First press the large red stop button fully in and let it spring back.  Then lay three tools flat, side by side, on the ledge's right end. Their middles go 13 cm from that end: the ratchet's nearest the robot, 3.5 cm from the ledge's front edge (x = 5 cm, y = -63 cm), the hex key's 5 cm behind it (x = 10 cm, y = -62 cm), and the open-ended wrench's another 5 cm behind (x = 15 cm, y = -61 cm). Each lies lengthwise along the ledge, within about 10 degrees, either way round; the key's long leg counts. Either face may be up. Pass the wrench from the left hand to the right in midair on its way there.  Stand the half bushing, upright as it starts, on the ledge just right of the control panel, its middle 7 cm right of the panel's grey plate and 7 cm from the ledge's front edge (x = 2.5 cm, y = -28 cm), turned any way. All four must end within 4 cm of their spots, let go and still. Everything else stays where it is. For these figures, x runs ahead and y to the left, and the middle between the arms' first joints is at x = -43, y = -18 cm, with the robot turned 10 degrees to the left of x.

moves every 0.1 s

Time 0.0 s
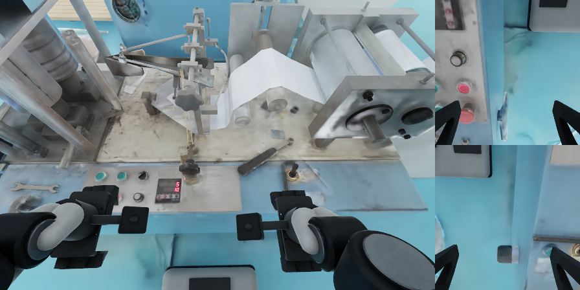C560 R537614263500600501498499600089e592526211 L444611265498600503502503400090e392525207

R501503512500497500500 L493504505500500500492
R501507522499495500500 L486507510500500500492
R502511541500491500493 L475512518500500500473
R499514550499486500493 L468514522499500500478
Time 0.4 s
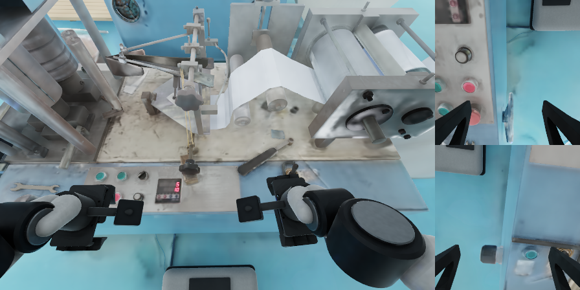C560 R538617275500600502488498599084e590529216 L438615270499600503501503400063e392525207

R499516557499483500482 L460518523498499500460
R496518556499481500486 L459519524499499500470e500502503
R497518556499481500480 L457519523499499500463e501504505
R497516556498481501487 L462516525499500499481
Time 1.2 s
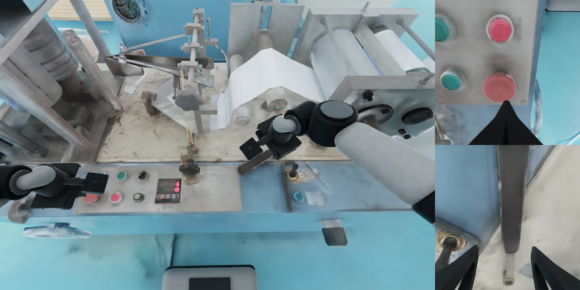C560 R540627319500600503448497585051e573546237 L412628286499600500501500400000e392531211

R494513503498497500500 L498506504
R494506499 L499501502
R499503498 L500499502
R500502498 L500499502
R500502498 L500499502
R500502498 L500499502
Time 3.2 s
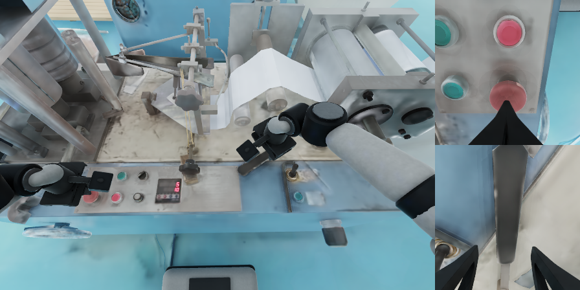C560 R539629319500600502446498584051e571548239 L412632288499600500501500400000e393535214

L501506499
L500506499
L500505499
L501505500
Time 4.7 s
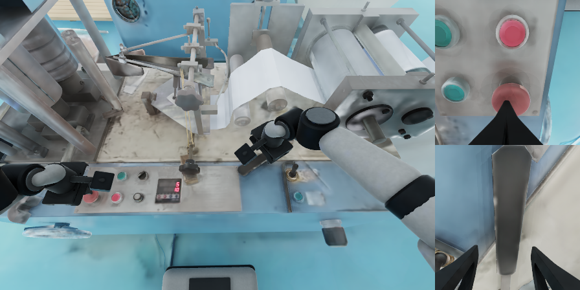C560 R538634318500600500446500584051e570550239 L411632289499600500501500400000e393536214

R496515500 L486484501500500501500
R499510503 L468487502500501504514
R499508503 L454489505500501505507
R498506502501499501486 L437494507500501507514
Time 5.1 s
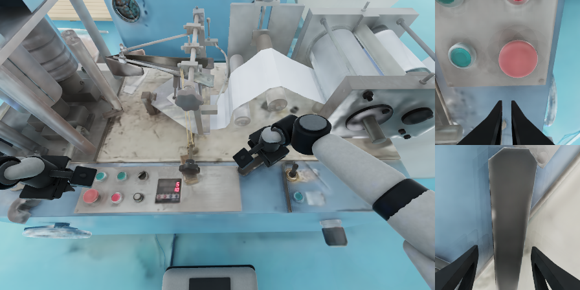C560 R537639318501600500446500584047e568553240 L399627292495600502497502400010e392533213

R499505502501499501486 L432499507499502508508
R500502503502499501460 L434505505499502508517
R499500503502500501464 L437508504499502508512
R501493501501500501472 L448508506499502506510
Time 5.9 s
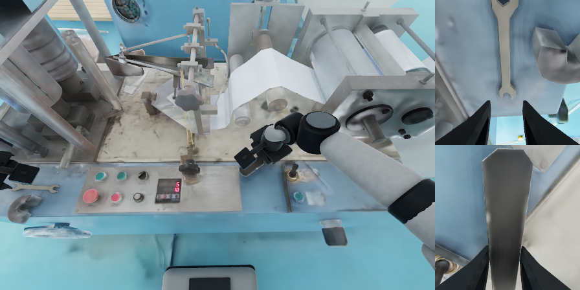C560 R538633317499600500445499583029e571550238 L358630296479598501493499400031e394541219

R507488505 L501505500
R502496502
R501497501
R501497501
R501497502
R501497502
R501497502
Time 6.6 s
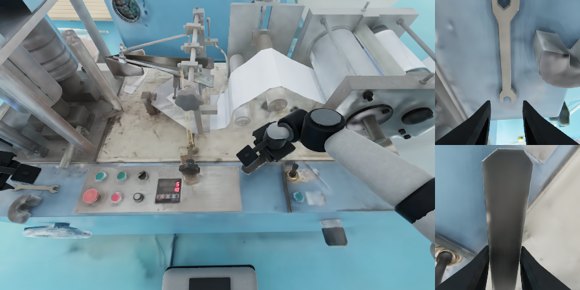C560 R539632317500600501445499584029e572549238 L358631296479598501493499400031e395542219

R501497502
R500498502
hold
hold
R492493491 L497510500503500497500
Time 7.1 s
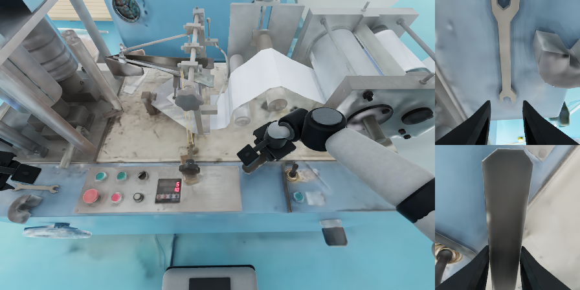C560 R538631317500600501446499584029e573548237 L358631296480598502492501400031e395543219

R485487482 L494519499505499494500
R487481473 L493525496504498493500
R496479470 L498527498504498492500
R515479472 L503519502503499495500
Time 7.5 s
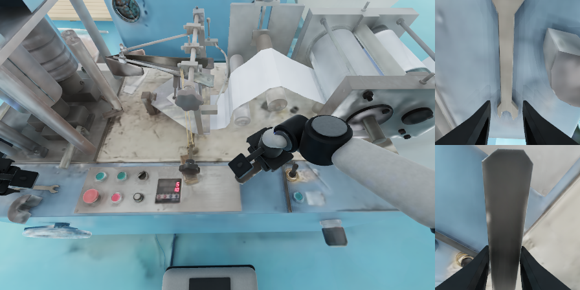C560 R533623306499600501445498583029e579541232 L355639296489599509496508400031e396548221

R525480476 L503513500
R544486478500505499490 L503507501500501499488
R556489478500508499490 L500505501500500499488
R566499481500511499490 L500504500500500500476
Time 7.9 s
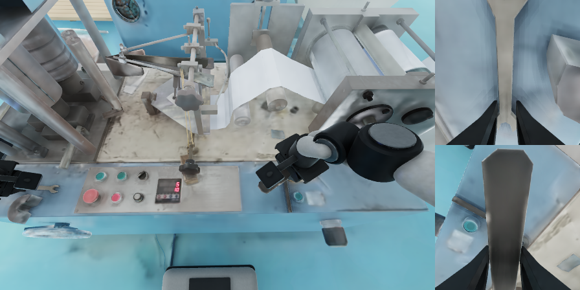C560 R550617297500600501452499588029e588532222 L355642296490599509496509400015e397551222

R568507482500512500490 L502503500500500500483
R565518484500514501490 L502495500500500500490
R566525485499515500490 L501488499499500500490
R566526486499515500490 L500478500499500500490
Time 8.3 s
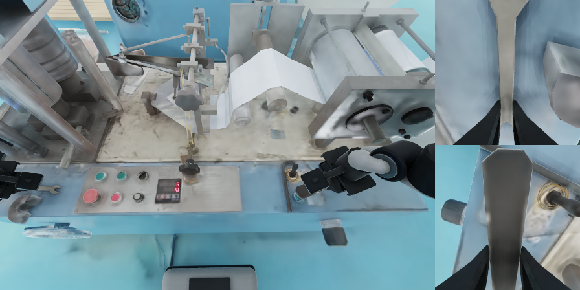C560 R576623292500600501470499595029e592529214 L356641296491599508495508400012e396549221

R563525487500515501490 L497470501
R564521488500514501490 L495476503
R565519487500514501490 L495488501
R560517487500512500490 L499497500
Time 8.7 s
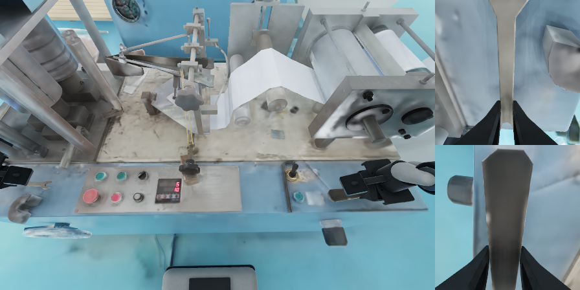C560 R603630288499600501490499599029e594533212 L355634297490599509495509401012e395545220

R555517488500510500490
R536519491500506501490
R520521494500504501490
R501521498
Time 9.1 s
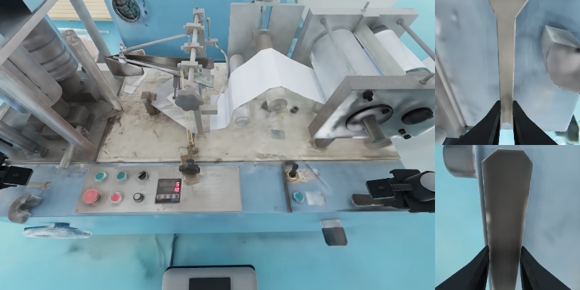C560 R618636285500600501500499600029e594537213 L355634296490599509496508400012e395545220

R496518500
R498512501
R500508500
R501505499500499500514
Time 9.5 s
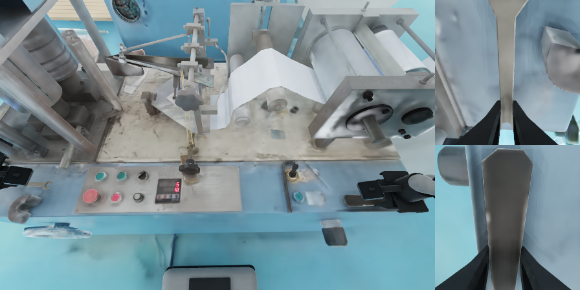C560 R616640286498600501499499600029e593541214 L355634296490599509496508400012e395545220

R501503499500499500513
R502503499500500500512
R500504497
R499504497
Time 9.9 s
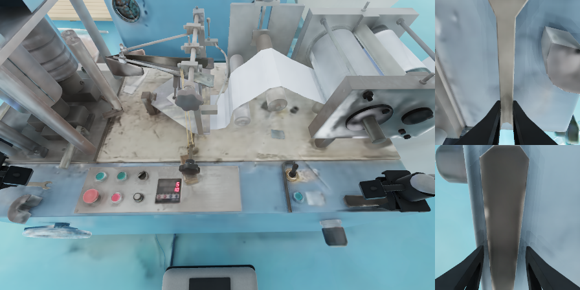C560 R617640286499600501500499600040e593541214 L355634296490599509496508400012e395545220

R499504498
R499502499
R499502498
hold
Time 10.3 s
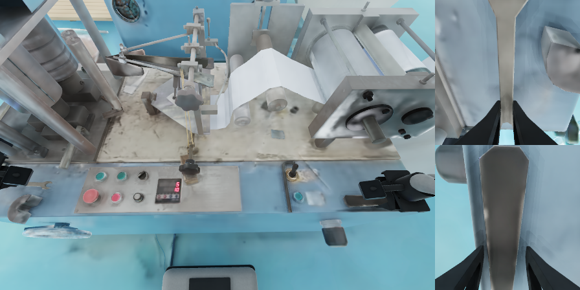C560 R617640286499600501499499600040e594541214 L355634296490599509496508400012e395545219

R501501498
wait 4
R500491500 L514495502
R500481500 L528490504
R497472501500500502500 L547483504
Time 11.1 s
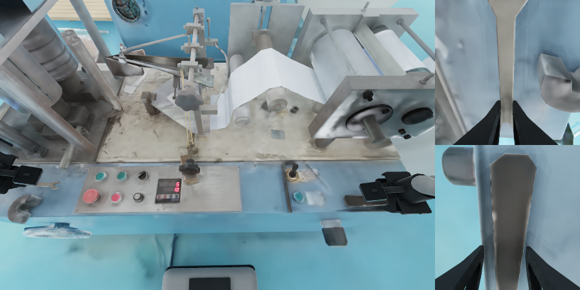C560 R616637285497600501499499600040e594538213 L364633296490599508496507400012e393541217

R494468504501500505500 L556478503
R481469503500500509500 L562479498502501498490
R469472501499500512500 L563480496501501496490
R457473503500499515500 L563482492501500489490
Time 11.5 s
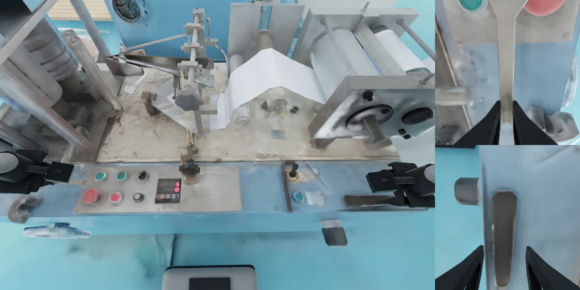C560 R606626286482598502499498600040e595532210 L392626295497600508496508400012e391532212

R453474502500500517500 L566481492501499483490
R450477501500500520500 L564481489500499479490
R449479501500499521500 L564481489500499477490
R449481501499499521500 L565481489501500475490
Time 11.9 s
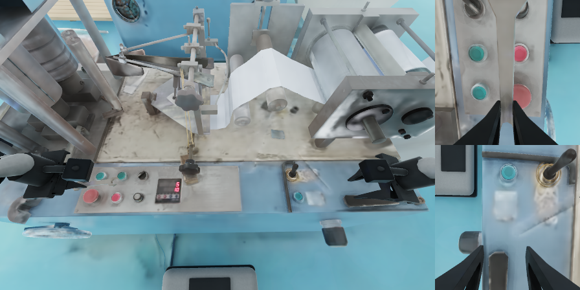C560 R584617288454589503500497600040e595530209 L420618290528596508500508400012e391528208

R448483500499499522500 L566481489501500473490
R447483500499499523496 L567483489500499472490
R446485498499499523500 L567485488500499472490
R444485498499498523500 L569486489500500471490
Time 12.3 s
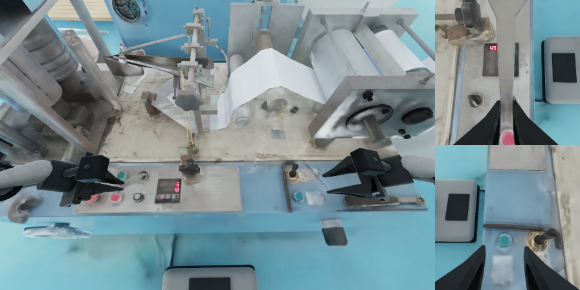C560 R563610288428570503501497600037e595532209 L448610286564576509505508400012e390530207

R444484499499498523500 L570489490499500470490
R445481500500498522500 L573495494499499471490
R446480500500498521500 L578498496500500471490
R446480501500499520500 L578504501500500472490
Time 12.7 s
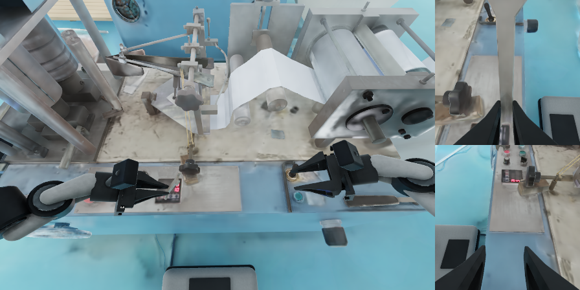C560 R541602288410545501500498600037e595537211 L477608283589545508507504400012e393544212

R446482501500499519500 L576510506499500473490
R451487501500499516500 L568512511500499477490
R457491501500499513500 L565511509500499479490
R469495500500500509500 L550505506500499485490
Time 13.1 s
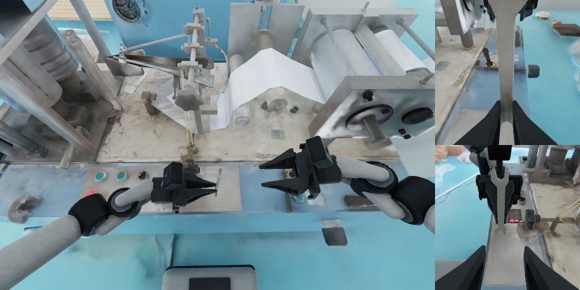C560 R523598288403526500500498600037e593542213 L503613286598516508509500400011e403567219

R478497500500500506500 L535500503500499491490
R490498501 L516498504502499496490
R496498501 L504499505
R498498501 L500500504
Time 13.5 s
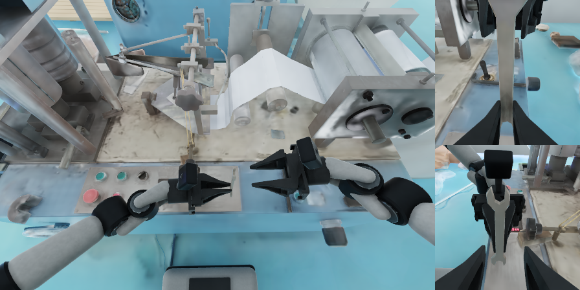C560 R519598288403522500500499600037e593544214 L510612286599510508509500400011e408573220

R498498501 L500501503
R498498501 L500501503
R499498500 L500501503
L501500503
L501499502
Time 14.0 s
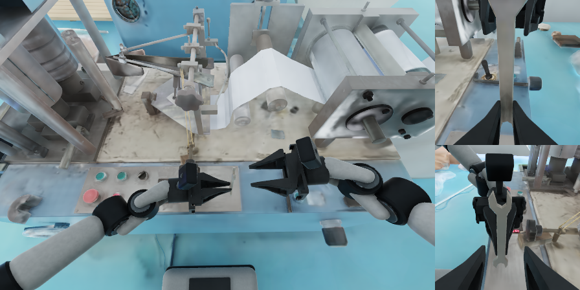C560 R519597288402522500500499600037e593545214 L510613287599510509509501400011e408573220

hold
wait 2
R493502499500500501494
R485504497500500501494
R479506495499499501495
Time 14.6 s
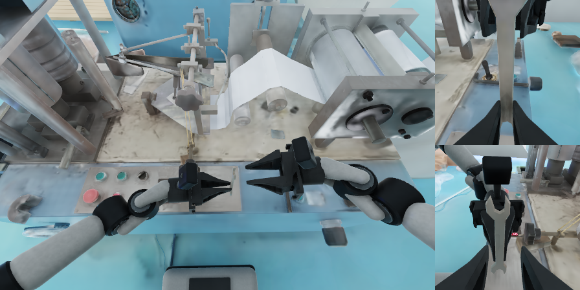C560 R516597288402520501501498600031e592545215 L510613287599510509509501400011e408573220

R477508495
R481507497
R484506497
R491504498500499500489
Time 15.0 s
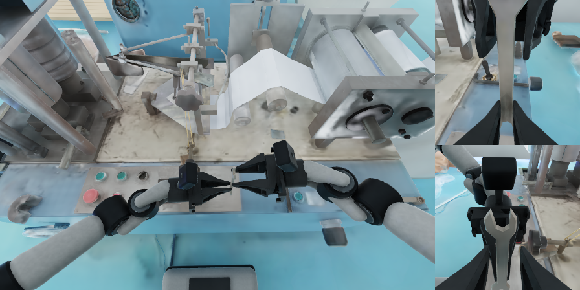C560 R509599288402520500500498600026e591548216 L510613287599510509509501400011e408573220

R495504498500499500489
R498504498500500500477
R499503499500500500482
R500503499499500499489
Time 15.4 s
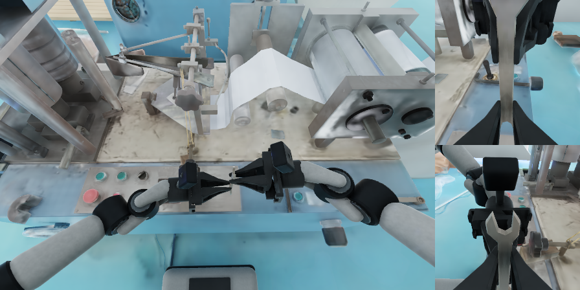C560 R508599287402519500500498600011e591548217 L510613287599510510510501400011e408573220

R500502499500500499489
R500502499500500499489
R500502499
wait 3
L500500499500500500520
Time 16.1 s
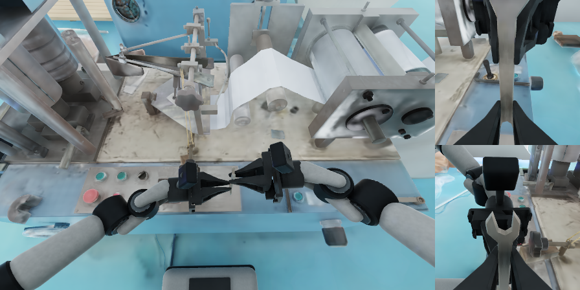C560 R508599287402520500500498600011e591548217 L509613287599511510510501401013e408573220

L500500499500500500520
L500501500500500500516
R501497502
R500498501
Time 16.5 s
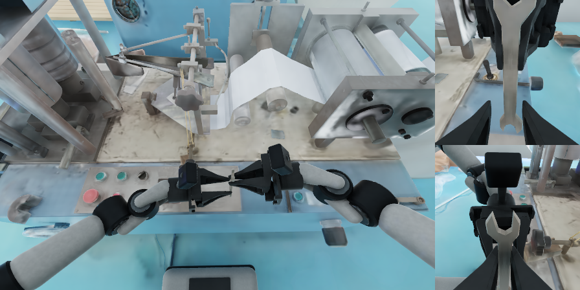C560 R508600287402520500500499600011e591548217 L510613287599510510510501401030e408573220

hold
R500498501
R507497501 L493499499
R514496501 L486499498
R530498502501500495490 L472500498497498503500
R541500503501501490490 L462500499495495506500
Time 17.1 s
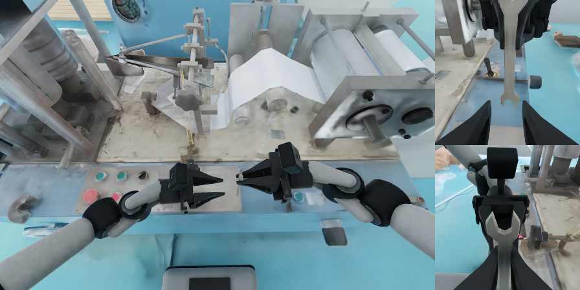C560 R514599287403523500500499600011e592546215 L503612286599512511511499401030e404569218

R556508507502502484490 L450504499493492509500
R564513510503502479490 L441505500492490511500
R567520507502503475490 L437509498490489513500
R565522505503503474490 L436510498489488513500
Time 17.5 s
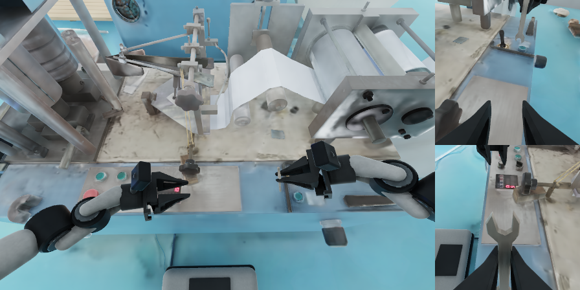C560 R538606290414551505502494600011e595537211 L481614286594527522525490404030e394555211

R564522503503504473490 L437509498489487514508
R564523502503505472490 L437509498489487515508
R563522500504504472490 L438507499489486515510
R562524498503504473490 L437507499488485515506
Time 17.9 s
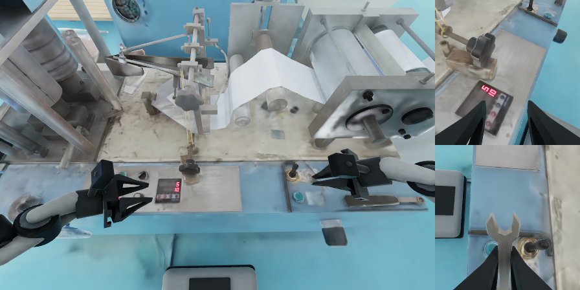C560 R563616291441580512503487599011e596531208 L457618285581549532546481413041e389540205

R562524499503505473490 L438507497487486515509
R562523501504505473490 L437506497488486515506
R562522507504504473490 L438504497488485516509
R563522511503504473490 L437505497487485516506
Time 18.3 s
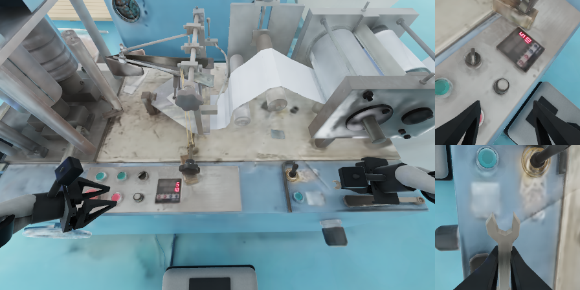C560 R590626292478596519502481598011e595530208 L433621283562571534566478428052e388529200

R560520522503504474490 L437504497488485515509
R552518532503503476490 L435503498489485515506
R544517536503503480490 L434501497489485516508
R536518533502502484490 L435498499489485515506
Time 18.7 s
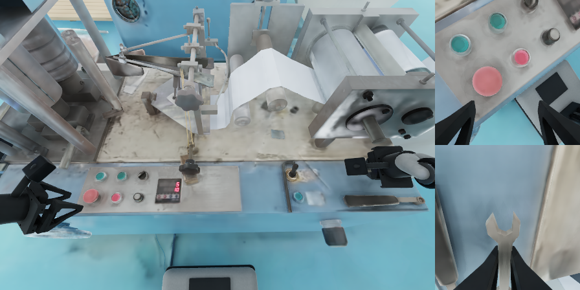C560 R612631306512596525499474597011e593539216 L408623281538588530583482447062e388524199

R522518525501501489490 L437497498489486514507
R511518516500501493490 L437497498490487514505
R503517506499501497490 L442500499491489512500
R499515501 L441502499491489512500
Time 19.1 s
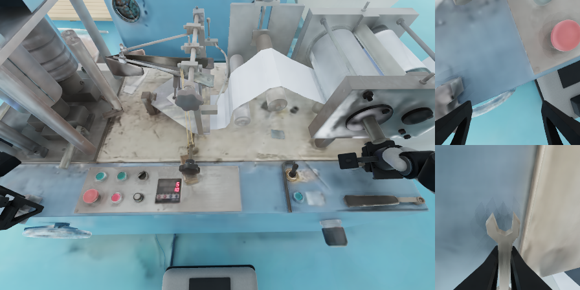C560 R617637312520594526498473596011e588547222 L382623279515597521593493465067e388525202

R501511499 L449507498492491509500
R502507498 L460512500494493507500
R500504499499500500516 L473514500496495505500
R499502500500499500516 L484515498496497503500
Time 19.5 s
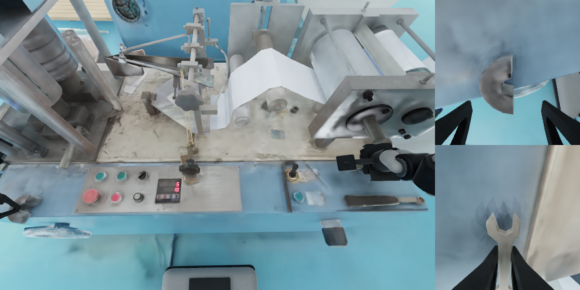C560 R617639312521594525499474597018e588548223 L367626279504599515597500474067e389530206

R500501500500500500514 L493508499
L497502500
L498499499
L497499499
L497499499
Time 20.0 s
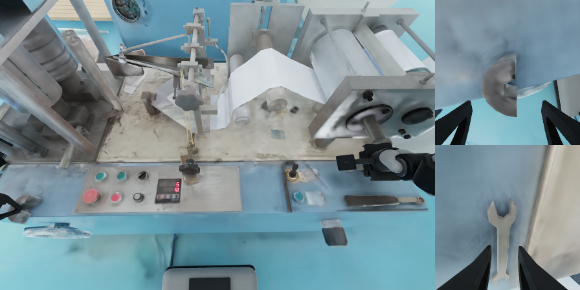C560 R617639312521594525499474597026e587548223 L366628279503599513597501474067e389532207

L498499499
hold
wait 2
R500493500 L498507501
R501485500 L497514503500502500500
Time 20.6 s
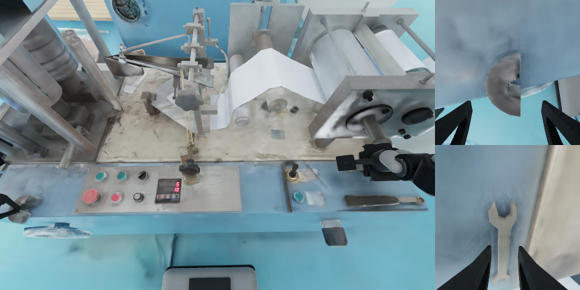C560 R617639312521594526499474597026e588547222 L364629279502599513597501475067e389533208

R498480492499495499500 L500523503
R498477486499491498500 L505528504
R490479475498484497500 L505526504
R482482467497479497500 L503521504
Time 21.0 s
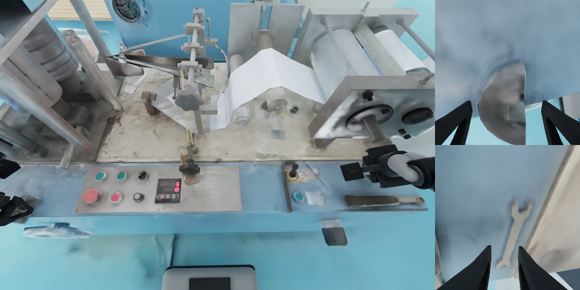C560 R612632304518595526481477595026e592539216 L365638280503599512596500473067e390539211

R471485472497475496500 L501513503501500500487
R469487480498474495500 L502508503501500500487
R462490489498473496500 L501504502500500500460
R460493493498472496500 L501502502500500500460
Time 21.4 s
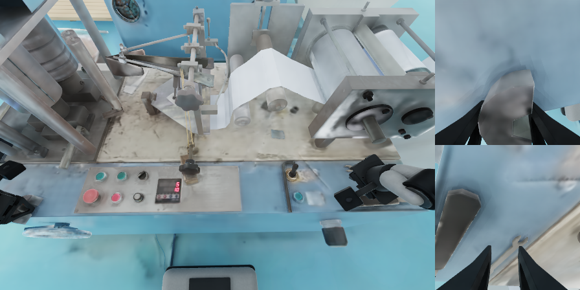C560 R597629296514595528444484581026e594531210 L365641281503599513596500473042e391541212

R460494497498472496500 L502494501501501500460
R459496498497473497500 L504487501501501500460
R458496501497473497500 L506478501500500500460
R453497502497471497500 L504468504
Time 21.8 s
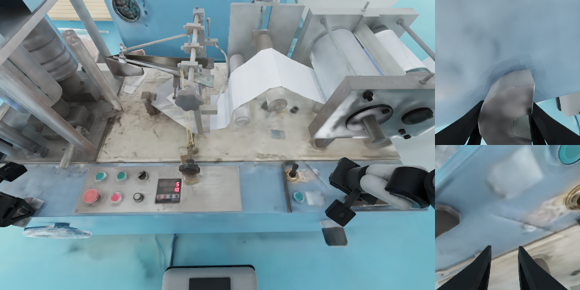C560 R582628295508596528416492554026e593530211 L368638279505599510596498473042e390539211

R450498501497471497505 L499473508503500501490
R450498501497472497505 L496485506503500501490
R450502501497474498500 L497495502
R451505500498476498500 L500497502
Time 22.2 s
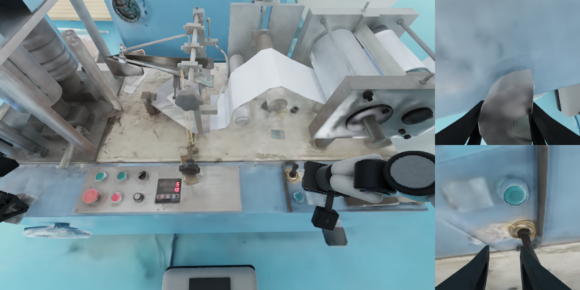C560 R563629296503596526402498519030e591533217 L368634280504599511596499473042e390536210

R462510499498482498500 L500496503
R473513499498488499500 L499496503
R486508500499494500500 L499496503
R496504498 L499497502
